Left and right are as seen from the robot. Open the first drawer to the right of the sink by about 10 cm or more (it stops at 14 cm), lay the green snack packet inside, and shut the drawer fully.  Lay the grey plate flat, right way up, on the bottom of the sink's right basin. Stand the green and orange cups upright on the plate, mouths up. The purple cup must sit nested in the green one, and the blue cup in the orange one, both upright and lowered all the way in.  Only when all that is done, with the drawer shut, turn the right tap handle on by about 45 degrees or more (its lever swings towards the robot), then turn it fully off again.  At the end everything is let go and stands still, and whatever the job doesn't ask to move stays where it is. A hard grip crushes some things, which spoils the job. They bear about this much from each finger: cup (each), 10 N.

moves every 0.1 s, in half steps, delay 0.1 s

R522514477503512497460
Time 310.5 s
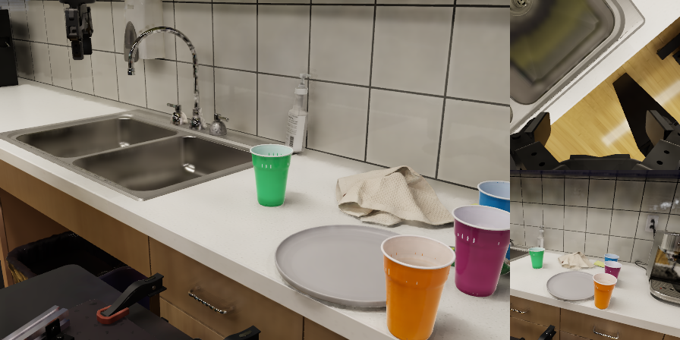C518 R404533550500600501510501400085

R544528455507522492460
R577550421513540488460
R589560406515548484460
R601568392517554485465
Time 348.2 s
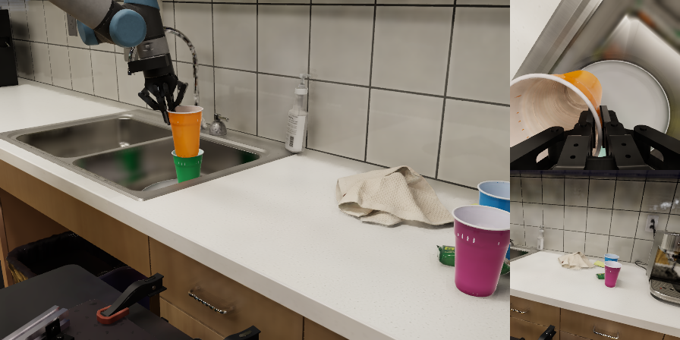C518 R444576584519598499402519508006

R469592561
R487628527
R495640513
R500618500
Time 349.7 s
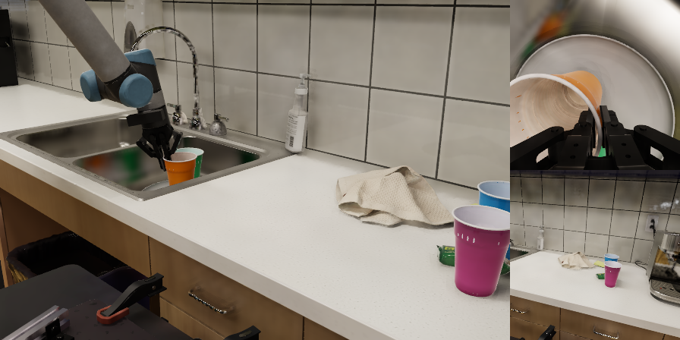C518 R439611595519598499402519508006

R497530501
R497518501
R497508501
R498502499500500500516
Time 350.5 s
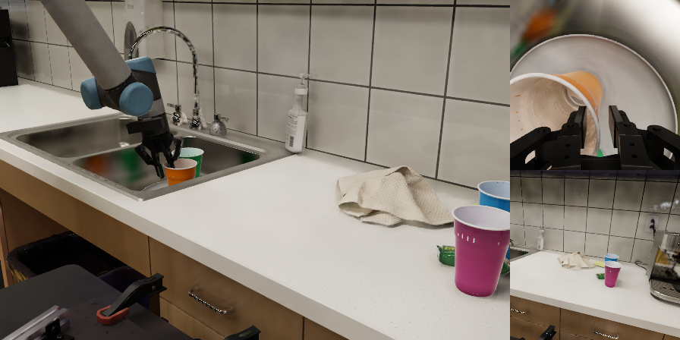C518 R439615594519598499402519508022

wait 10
R493468502
R487436501
R492386493
R504364484
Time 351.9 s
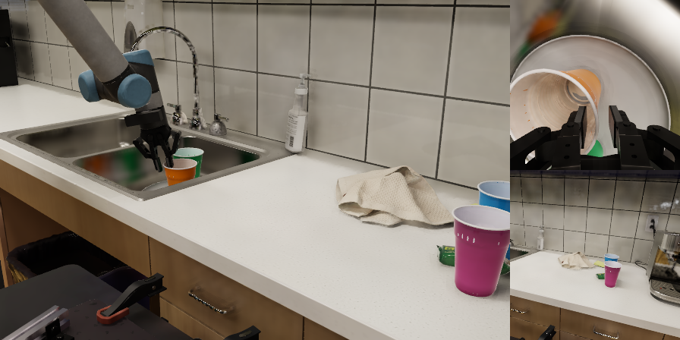C518 R437608594519598499402519508022

R527362465
R541378452
R564412426501502498500
R576432412
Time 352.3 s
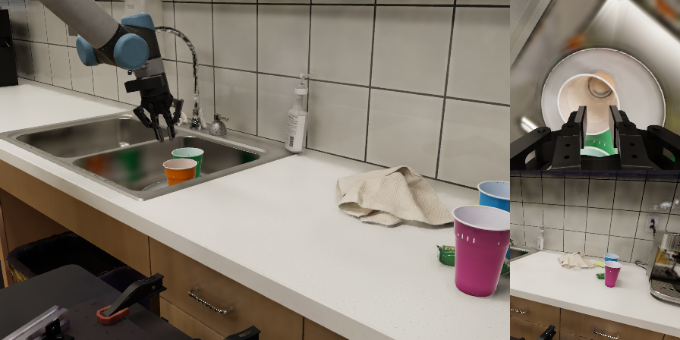C518 R442586588519598499402519508022

R590462392500504500500
R596474383
R600484378500504500500
R602484379500504500500
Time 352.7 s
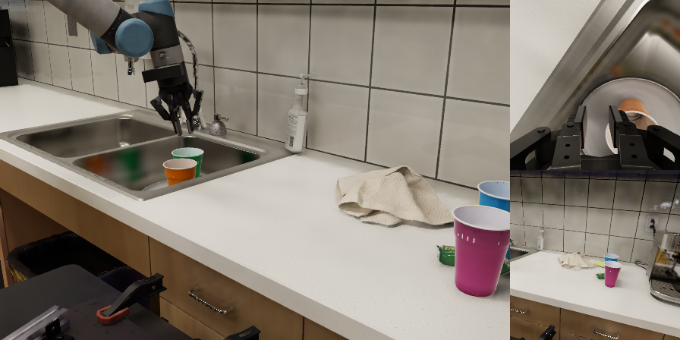C518 R458579569519598498402519510022

R603484377
R603484377500504500500
R600486378
R600488378500504500500
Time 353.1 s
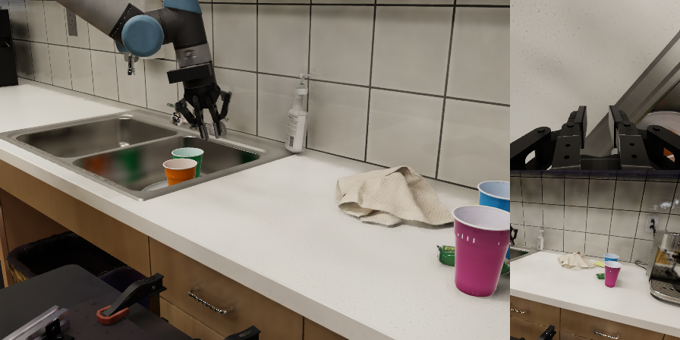C518 R476576548520598498403520512022

R603488377502504501500
R601490376
R601490376499504502500
R600490378499504502500
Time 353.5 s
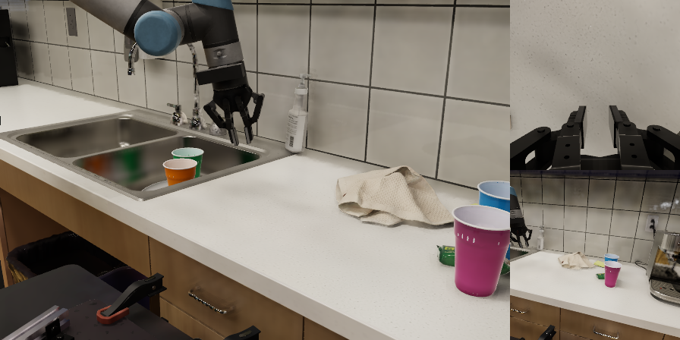C518 R494574526520598498403520514022

R600490378
R601490376502504501500
R601492376
R601492376500504500500
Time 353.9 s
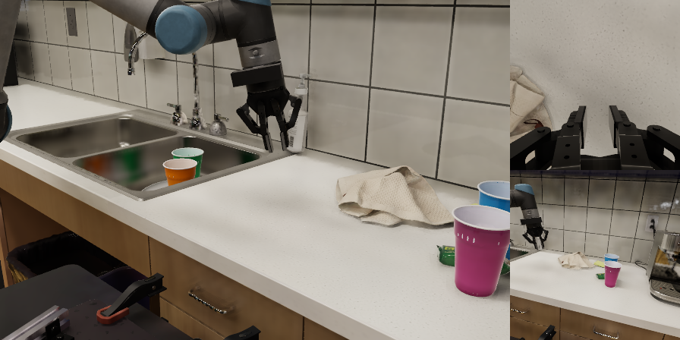C518 R512571504520598497403520516022

R600492378499504502500
R598492378
R601492376501504503500
R599494376500504500500
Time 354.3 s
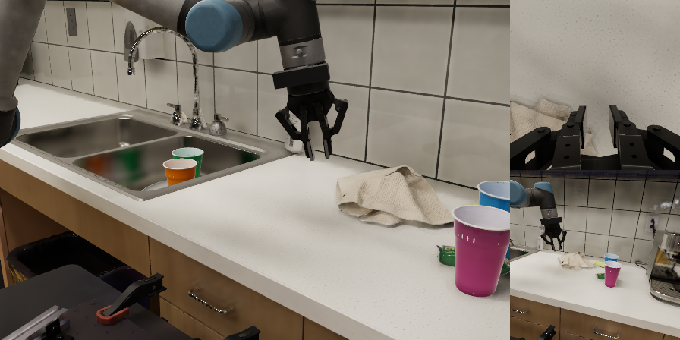C518 R531568482519598496404520518022

R601494376
R598494378500504500500
R599494376
R599494376501504503500
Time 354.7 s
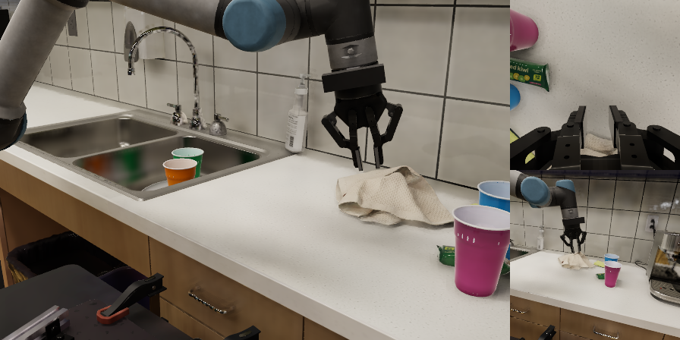C518 R549566461520598496404520520022

R597496381501504503500
R593496386
R569500413
R549504436500502500500
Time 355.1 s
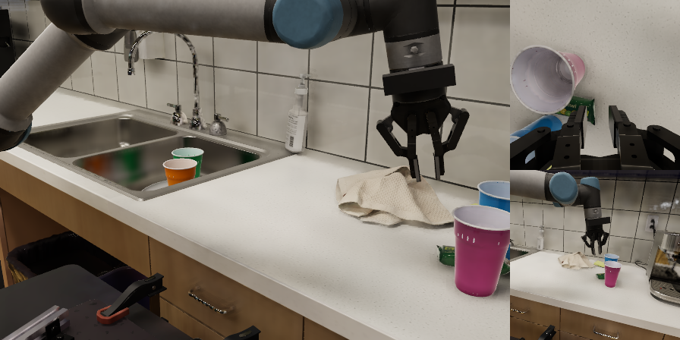C518 R566563440519598495405520522022

R521508470
R509508484
R497508497
R499504497
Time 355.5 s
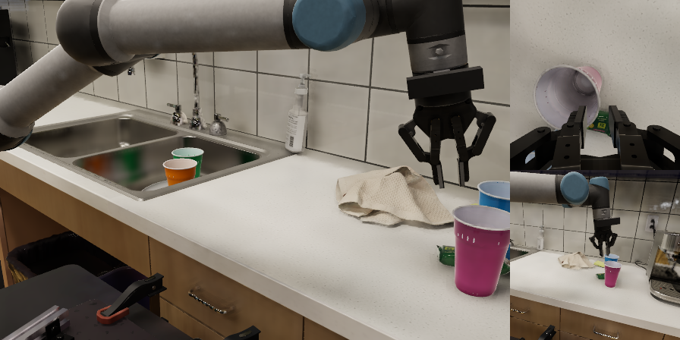C518 R571564435519598495405520523022

R499504497
R499504497
R499504497
R499504497
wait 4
R504526501
R509552504
R512570503
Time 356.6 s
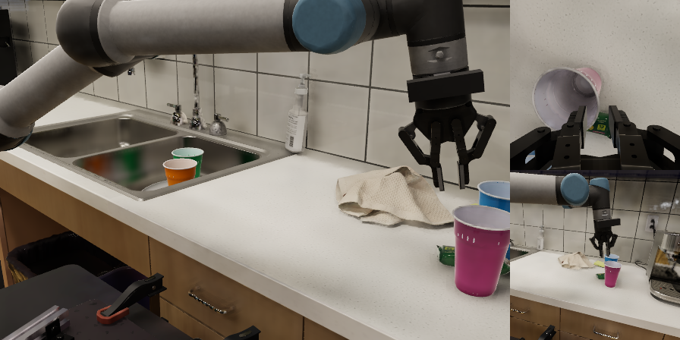C518 R571566434519598495405520523022

R512568503
R511566500
R513564501
R512558503
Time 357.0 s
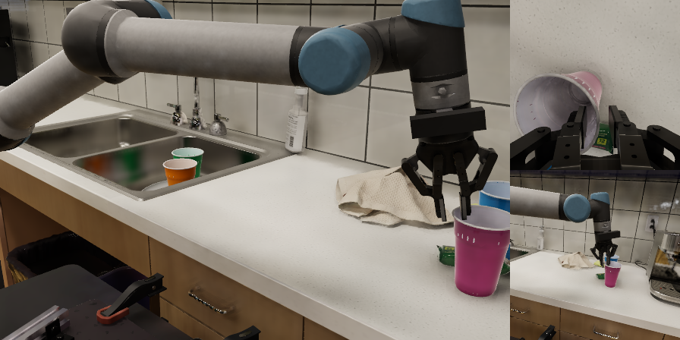C518 R573578434519598495405520523022

R509550504
R505528504
R503512503
R500502504
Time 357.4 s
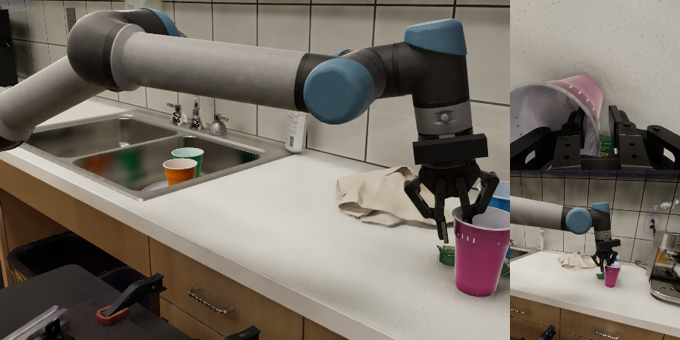C518 R574585433519598495405520523022

R500502504
R500500504
R502496505
R501498503
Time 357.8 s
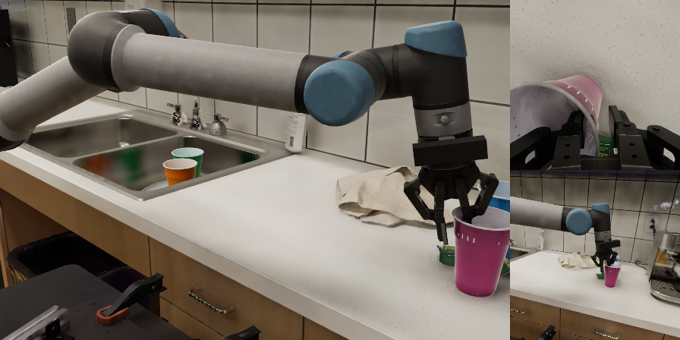C518 R574586434519598495405519523022

hold
hold
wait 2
R500498500500500500484
R500498500500500500484
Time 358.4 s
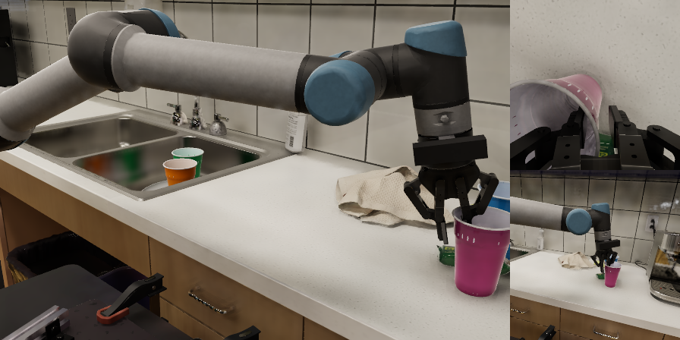C518 R574586434519598495405520523021

R500498500500500500485
hold
R485468505
R468438509
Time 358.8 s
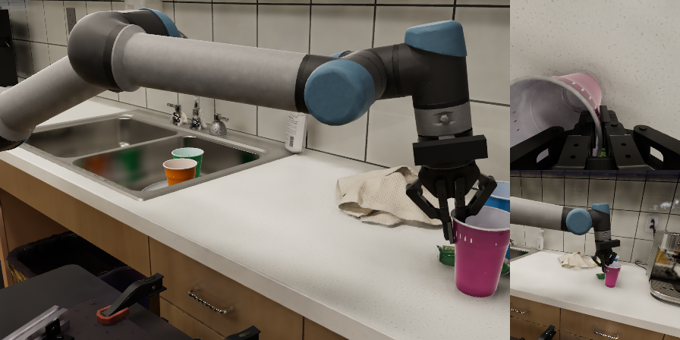C518 R574585434519598495405519523005

R442408526
R431400539
R417422573
R417448596
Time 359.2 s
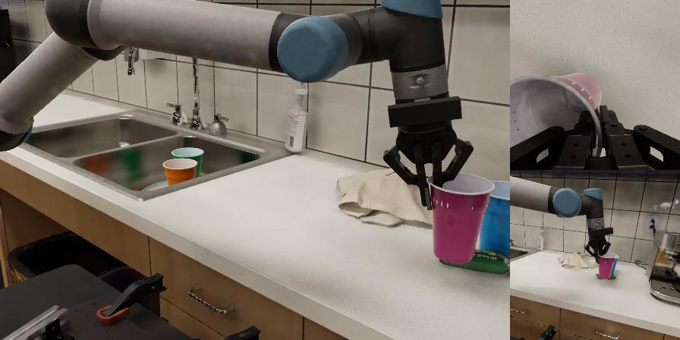C518 R564572439518598496405519523005

R411482622
R412490631
R409500636
R412498635
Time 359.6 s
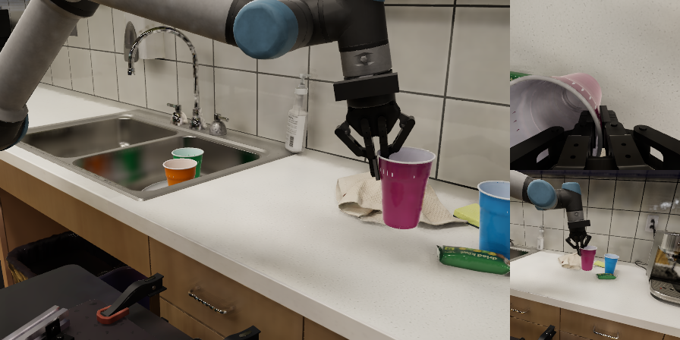C518 R548569461519598496405519523005

R410500634
R412500635
R409502636
R411502637
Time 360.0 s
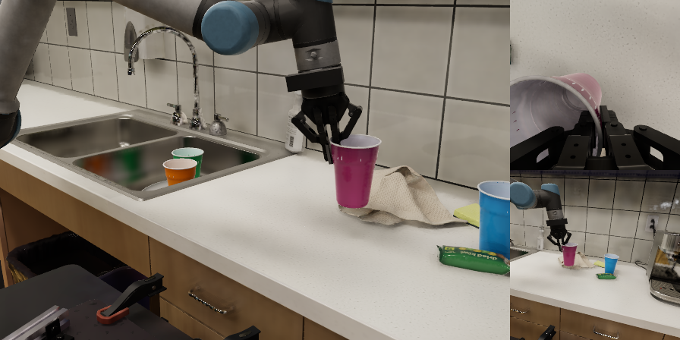C518 R532570485519598495405519523005

R409502636
R409502636
R409502636
R409502636
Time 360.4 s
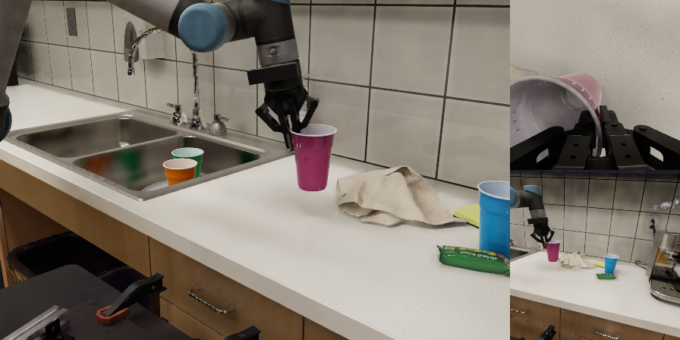C518 R516571509519598495405519523005

R409504636
R410504634
R410504634
R410504634
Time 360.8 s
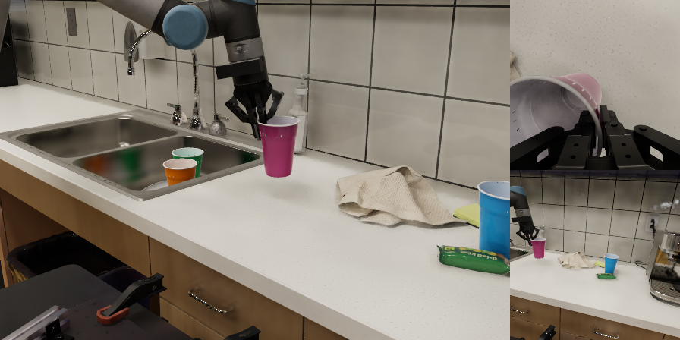C518 R500572534519598495405519523005

R407504635
R409504636
R409504636
R410506634
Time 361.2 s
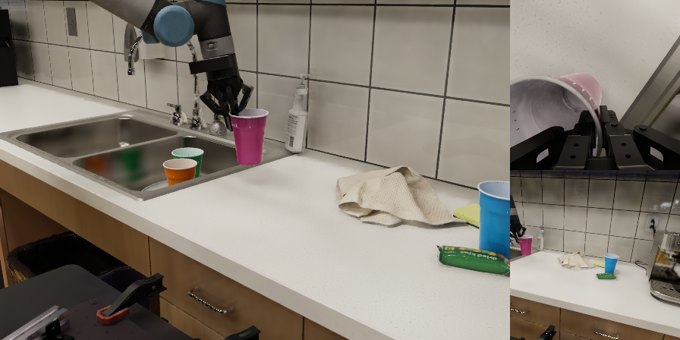C518 R484573558519598495405519523005

R408506634
R407506635
R407508635
R407508635
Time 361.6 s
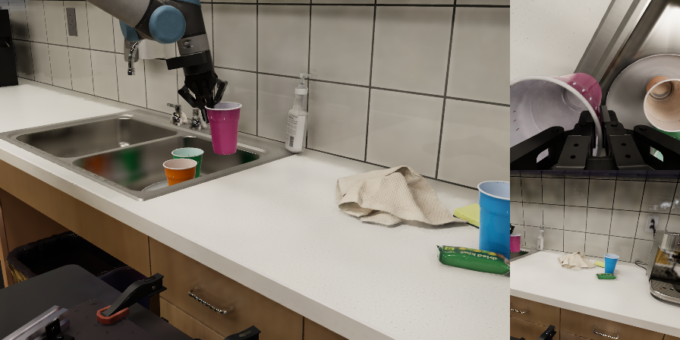C518 R468574582519598495405520523005

R410512634
R410514634
R414520629
R417522626
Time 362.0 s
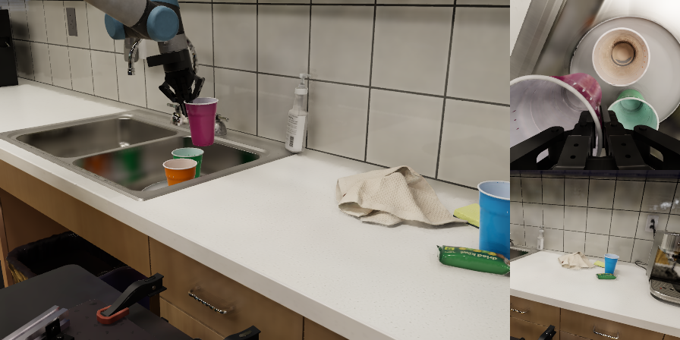C518 R452575606519598495405520523005

R438520596
R455516570
R479510530
R490506515
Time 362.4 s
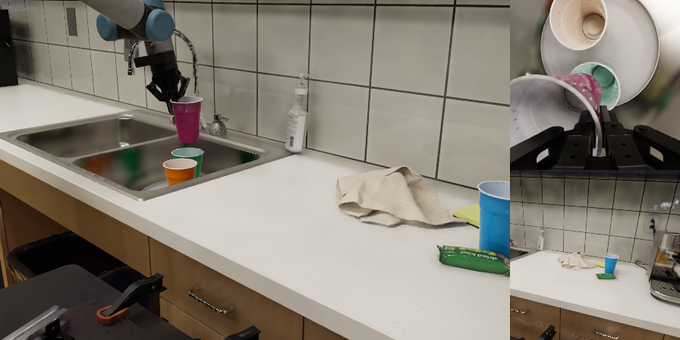C518 R441578623519598496405520523005

hold
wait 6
R502526501
R501552503
R501572503
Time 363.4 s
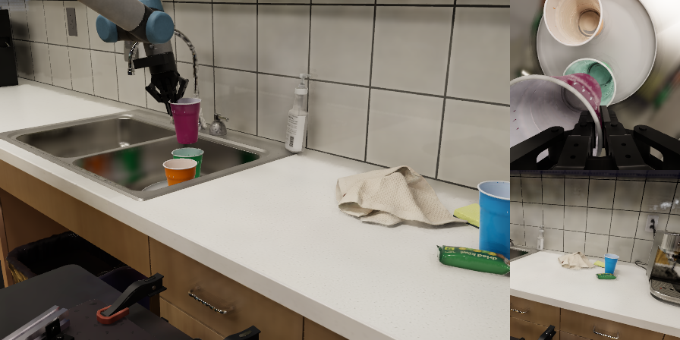C518 R441581624519598495405520523005

R499574502
R498576499
R499578497
R499570497
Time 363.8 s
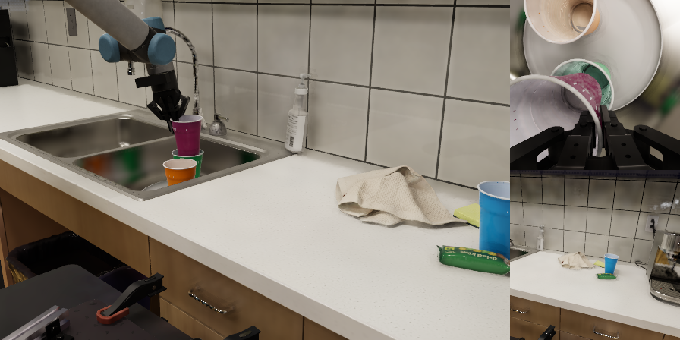C518 R441594624519598496405520523005

R499562497
R497536497
R497518497
R499504497500500500514
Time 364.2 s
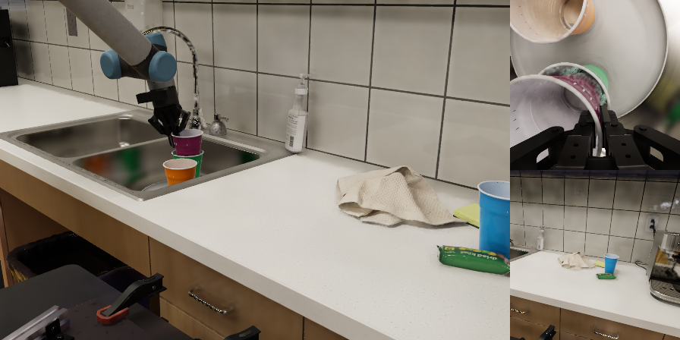C518 R441603624519598495405520523005

R499502497500500500506
R499502497500500500505
R499502497500500500493
hold
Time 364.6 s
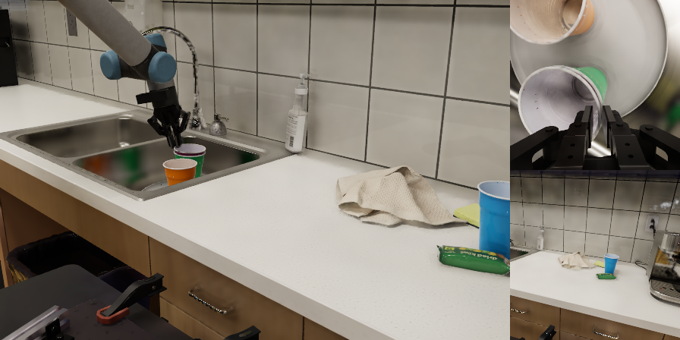C518 R441603624519598495405520523012

hold
hold
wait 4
R500498500500500500511
R500498500500500500511
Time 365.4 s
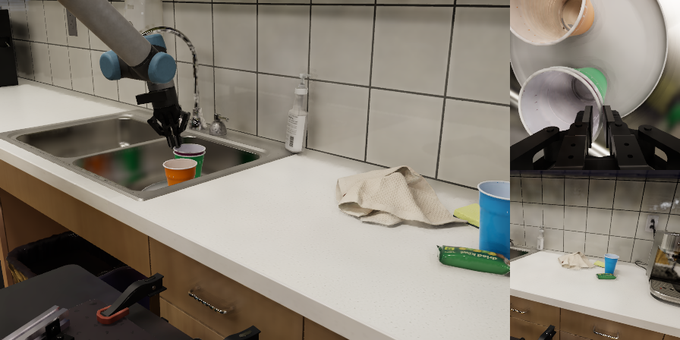C518 R441603624519598495405520523012

R500498500500500500510
hold
hold
hold
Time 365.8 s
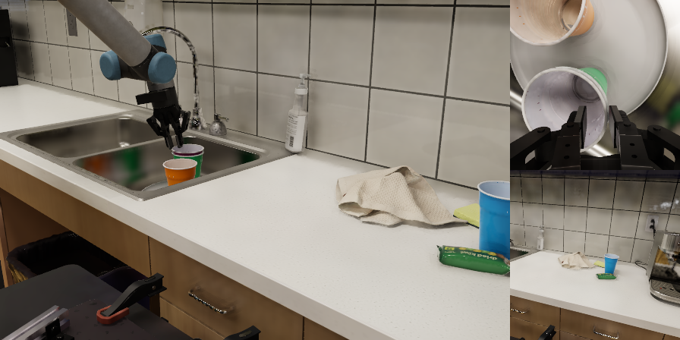C518 R441603624519598495405520523022

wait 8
R498468499
R497436497
R511400478
R524388460
R554404433501500498532
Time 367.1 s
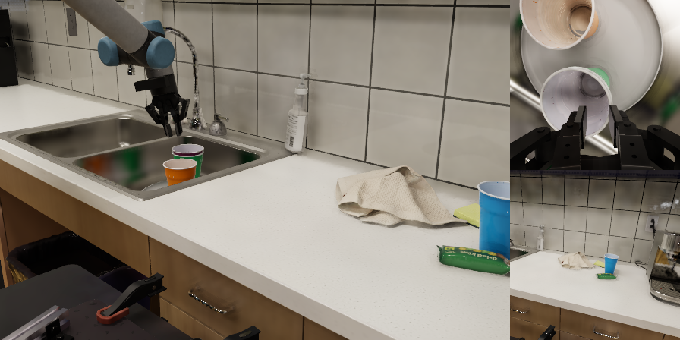C518 R441591622519598495405520523022

R571430419501498498532
R594466400499498497531
R599480391499496497518
R606490385499498497506
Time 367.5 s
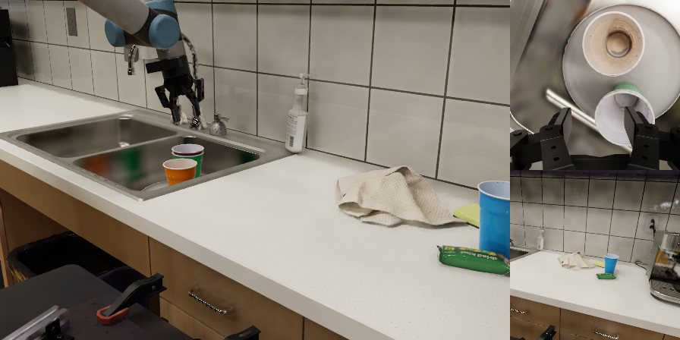C518 R455580607520598495405521522051

R604490384501496498500
R606490385499498497500
R604490384
R603490386499498497500
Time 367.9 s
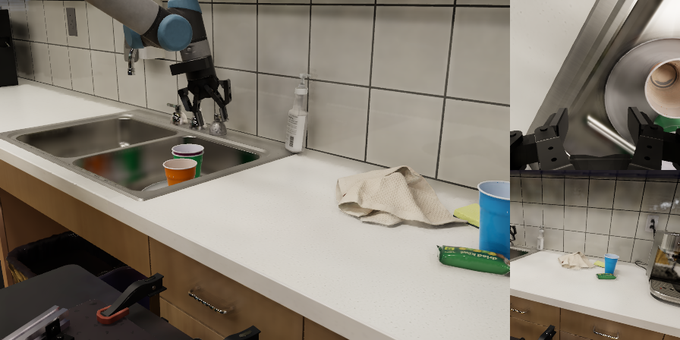C518 R474577586522597495405523520054

R606490385501496496500
R607490388
R608490386500498496500
R607492388
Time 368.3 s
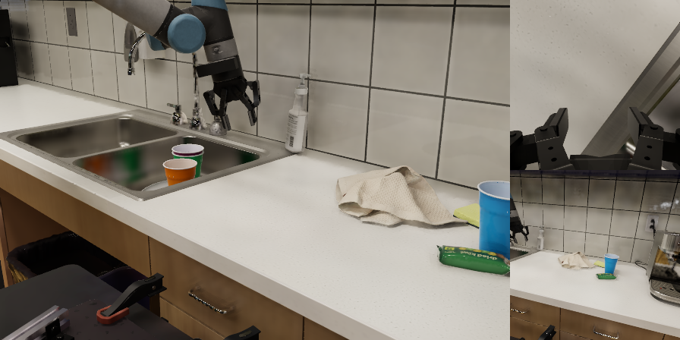C518 R492575565524597496405525519054

R608494386499496497500
R607496388
R606496385
R606496385501498498500
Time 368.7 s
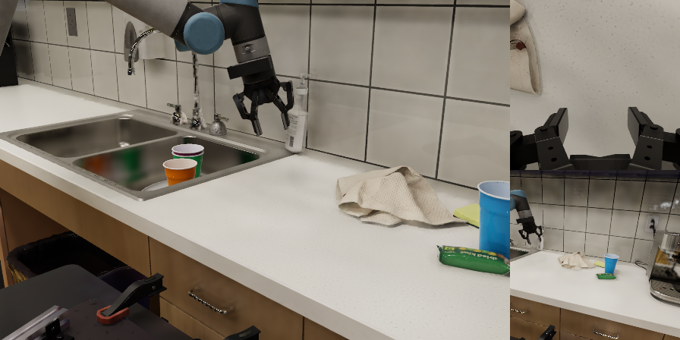C518 R511572544526596496405526517054

R608496386
R607498388499496497500
R607498388
R606500385499496497500
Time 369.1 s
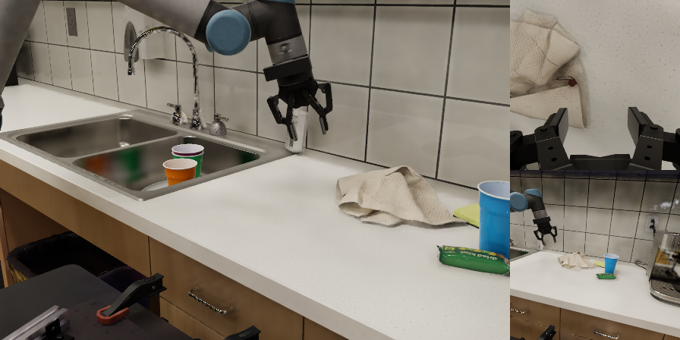C518 R530570524528596496405528516054

R606498385
R606500385501496498500
R608500386
R606502385501496498500
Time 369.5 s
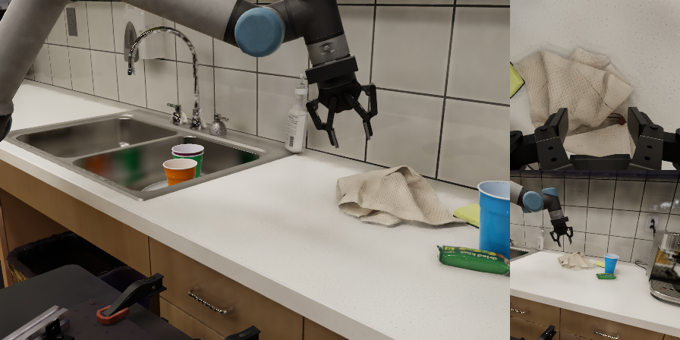C518 R549568503530595496406530514054

R606500385
R605500387499496497500
R607502388
R602504390
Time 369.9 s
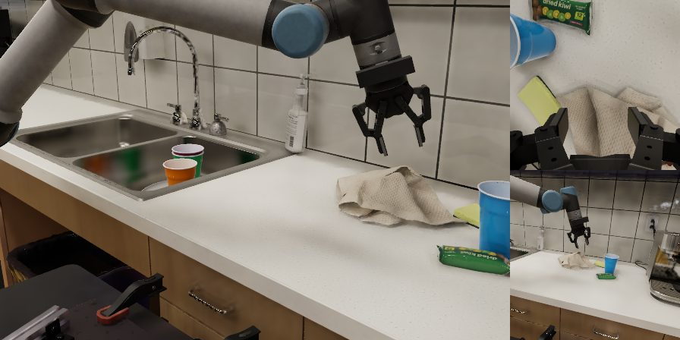C518 R568565482532595496406532512054

R599504393500498500500
R575508420
R555510442
R523514475
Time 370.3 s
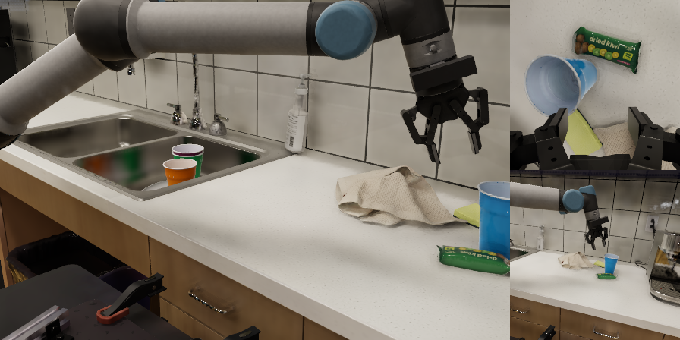C518 R584564465533594496406533511054

R511514489
R499516502
R502510501
R501512503
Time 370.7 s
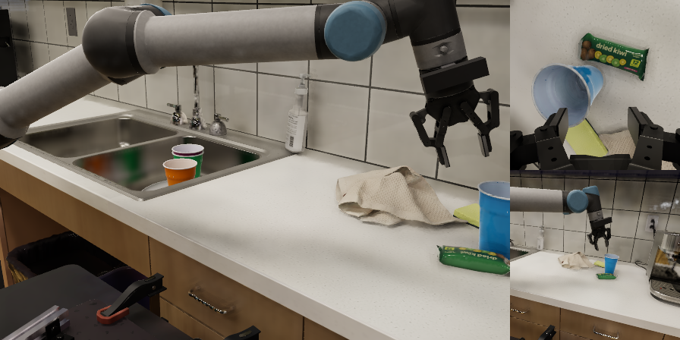C518 R586564463532595496406533511054

R502510501
R502508501
R499506502
R499504502
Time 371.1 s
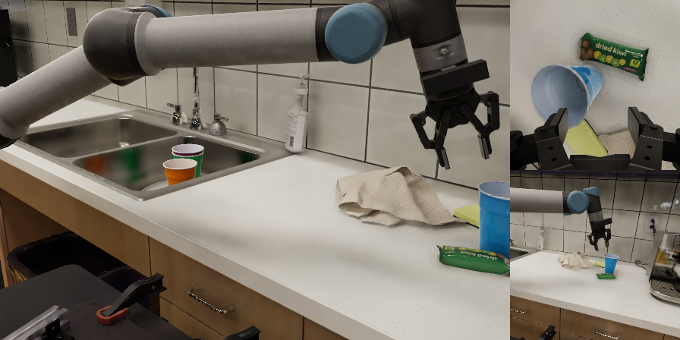C518 R587565463532595496406532511054

hold
R502496501
hold
hold
